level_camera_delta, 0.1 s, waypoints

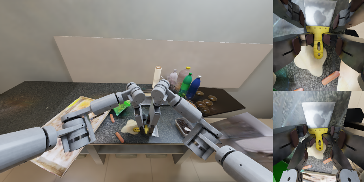R 128 728 446, -8 100 0, -9 -1 -100, 100. L 86 746 446, 23 97 0, 0 0 -100, 25. Base. Camera 760, 2 60 80, 100 -4 0

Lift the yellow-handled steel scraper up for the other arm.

R500500500500500500501 L499495499500500500501 B500500500
